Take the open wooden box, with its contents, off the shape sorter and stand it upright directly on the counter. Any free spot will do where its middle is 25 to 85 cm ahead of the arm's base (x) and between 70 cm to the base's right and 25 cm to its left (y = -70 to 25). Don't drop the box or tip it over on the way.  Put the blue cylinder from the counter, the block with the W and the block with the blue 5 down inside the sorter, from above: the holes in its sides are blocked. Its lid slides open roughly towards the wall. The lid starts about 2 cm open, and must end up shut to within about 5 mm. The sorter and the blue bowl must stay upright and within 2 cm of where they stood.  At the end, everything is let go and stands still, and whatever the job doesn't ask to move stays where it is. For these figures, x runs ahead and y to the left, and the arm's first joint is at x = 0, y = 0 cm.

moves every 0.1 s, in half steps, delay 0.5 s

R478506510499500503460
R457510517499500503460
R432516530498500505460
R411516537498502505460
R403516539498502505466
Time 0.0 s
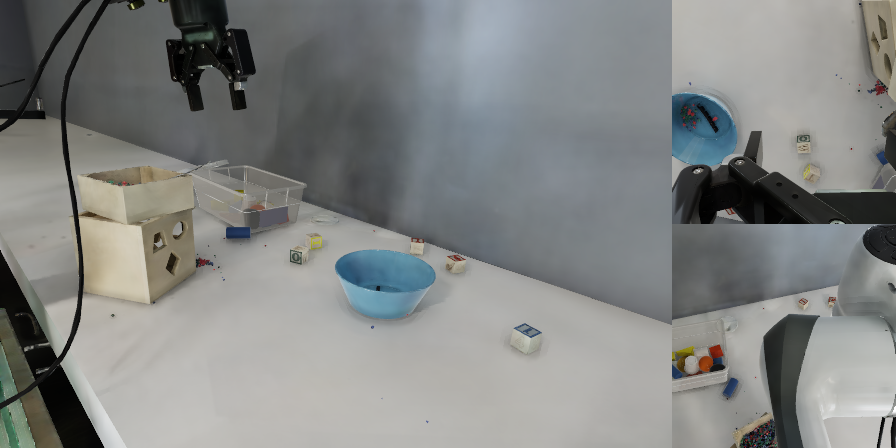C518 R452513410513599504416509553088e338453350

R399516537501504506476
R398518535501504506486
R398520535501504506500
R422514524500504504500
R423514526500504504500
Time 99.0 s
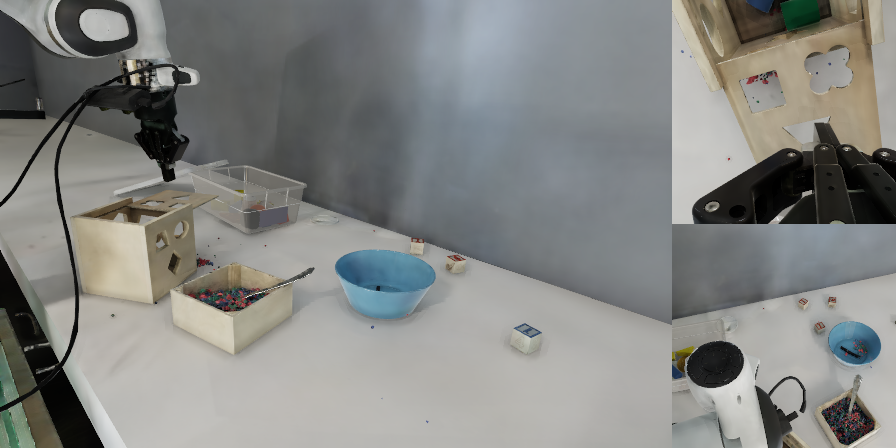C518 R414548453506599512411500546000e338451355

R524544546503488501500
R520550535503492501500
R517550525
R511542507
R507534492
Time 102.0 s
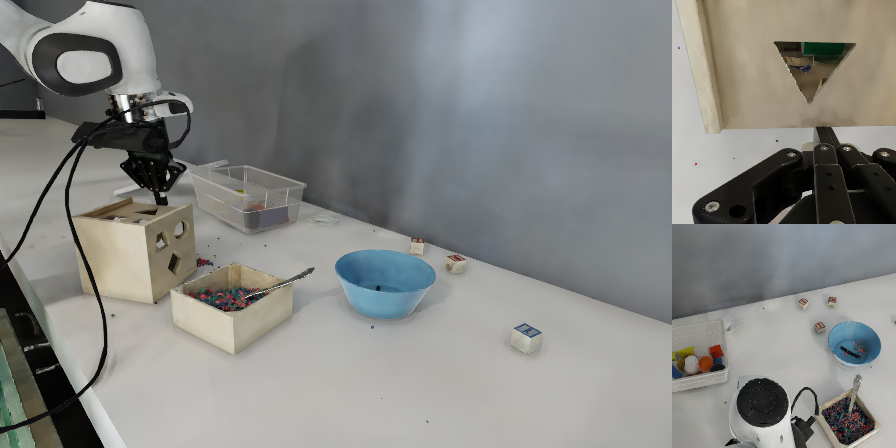C518 R412560445503598521402499522000e336454347

R508498491
R504498495
hold
hold
hold
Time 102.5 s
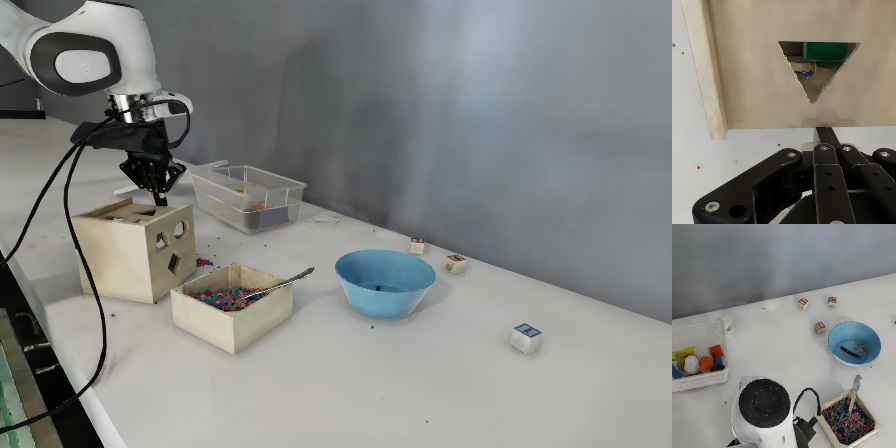C518 R412560443504598521402499522000e336454347

hold
hold
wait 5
R501476511
R504452519
R498420492494500501540
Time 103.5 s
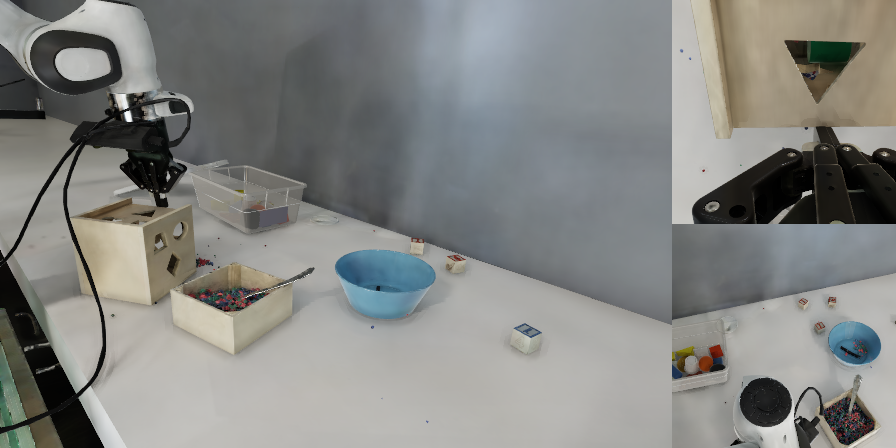C518 R413560442504598519402500522000e335454347

R492398461486502503540
R484392427480502502540
R479394406479502503540
R478416416482502501540
R480438433487502501540
R487466461493502499540
R493486483496502500537
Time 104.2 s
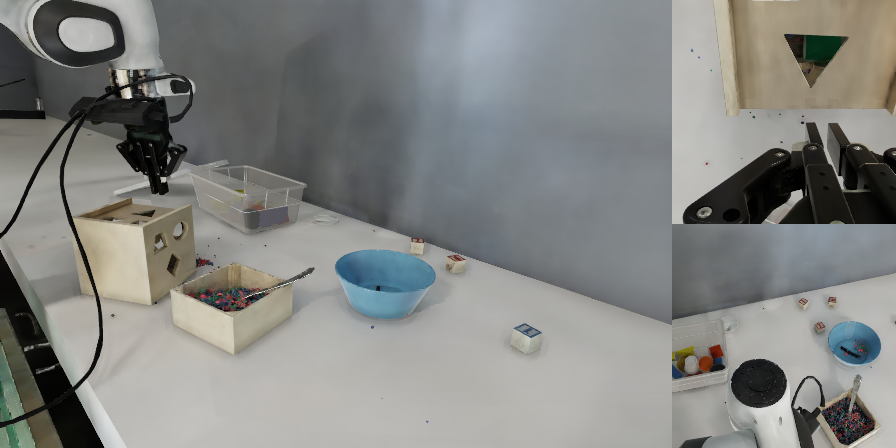C518 R413550439502599513402499521017e332456345

R496498498498502501527
R498502504500500500518
R498500505500500500508
R498500505
R500500504
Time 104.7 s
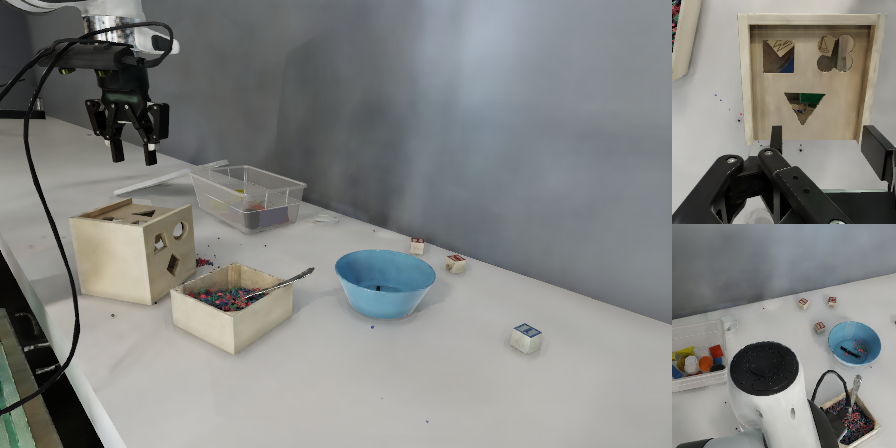C518 R410536426501600503402500522066e324461340

R500500504
R500500504
R500500504
R500500504
R500500504
R500500504
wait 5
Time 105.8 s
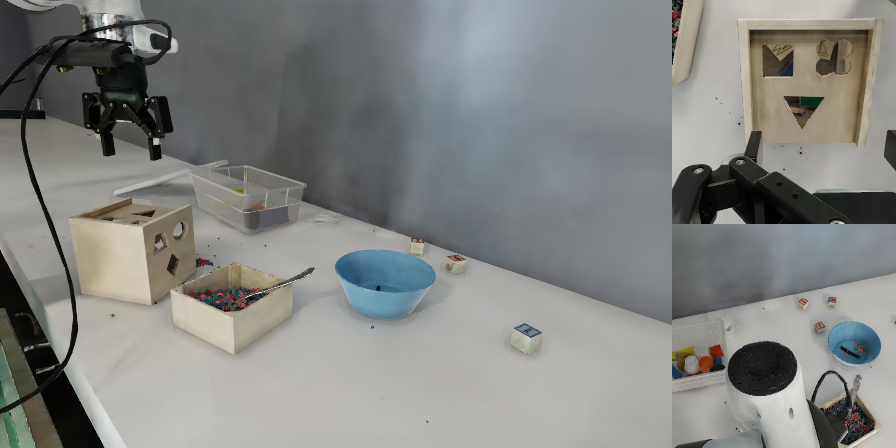C518 R410535425501600502402501522088e324461340

hold
hold
hold
hold
hold
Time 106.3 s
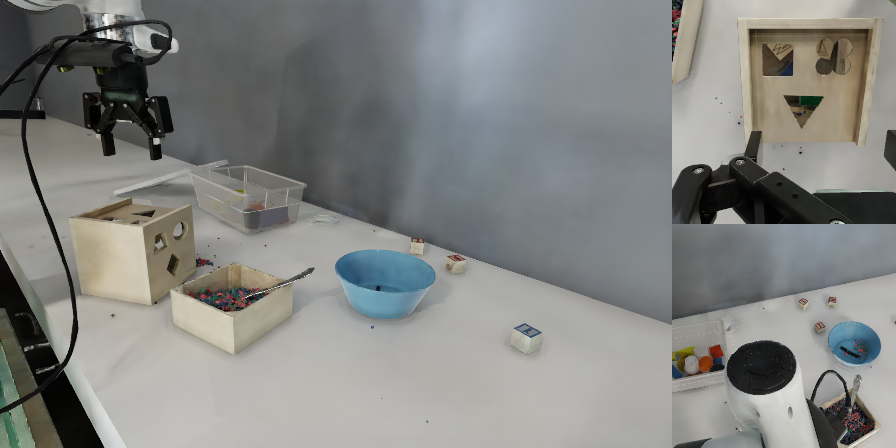C518 R410535425501600501402501522088e324461340

hold
hold
hold
hold
hold
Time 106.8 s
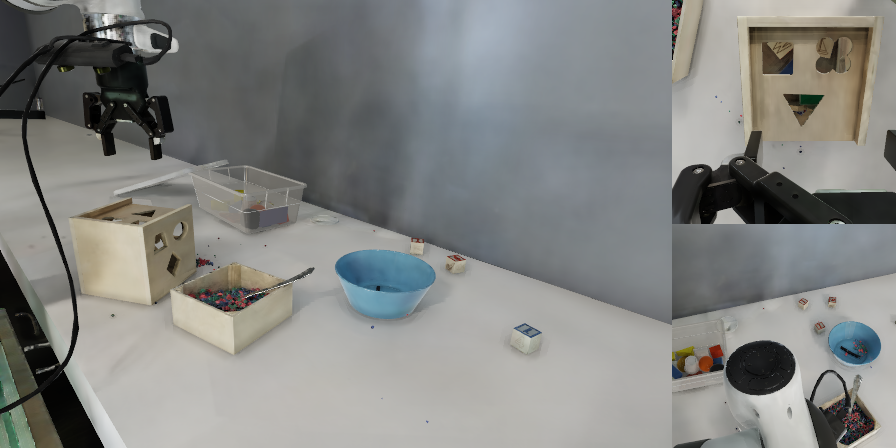C518 R410535426501600502402501522088e324461340

done
